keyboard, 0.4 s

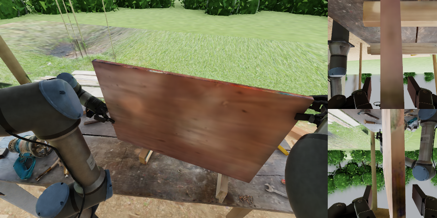R 394 297 341, -91 20 36, -37 1 -93, 58. L -262 587 601, 84 43 -34, 37 1 93, 53. Camera 844, 0 65 76, 100 0 0

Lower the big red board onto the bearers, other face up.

R> a1 r1 L> r22 k1 l2 x1
